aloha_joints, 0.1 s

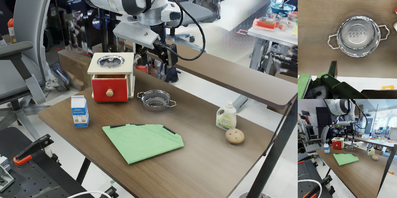R joints 10 38 -4 -95 3 142 -1, 713 81 140, 13 2 -99, -10 100 0, 88. Camera 132 -454 568, 59 58 -57, 70 -72 0
[0.168, 0.670, -0.065, -1.660, 0.049, 2.472, -0.014, 0.99]

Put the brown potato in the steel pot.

[0.067, 0.613, -0.015, -1.754, 0.092, 2.540, -0.186, 1.00]
